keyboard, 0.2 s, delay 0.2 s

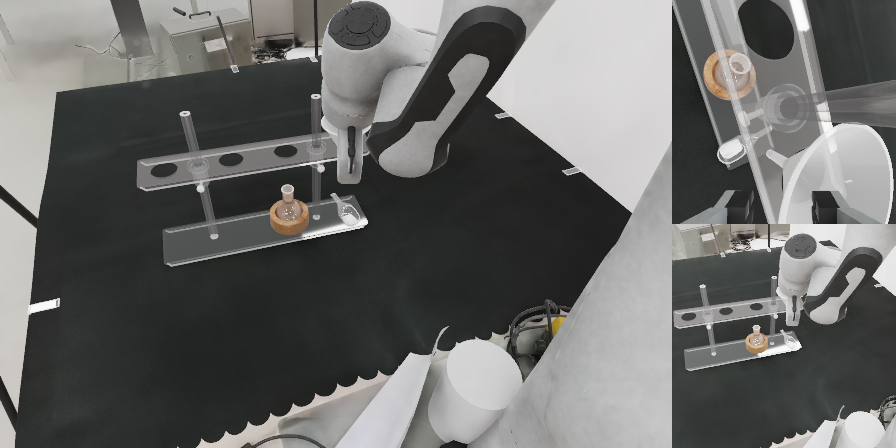R 31 437 648, 0 87 48, -1 -48 87, 33. Camera 657, 2 71 71, 100 -3 0

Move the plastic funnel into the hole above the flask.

> x17
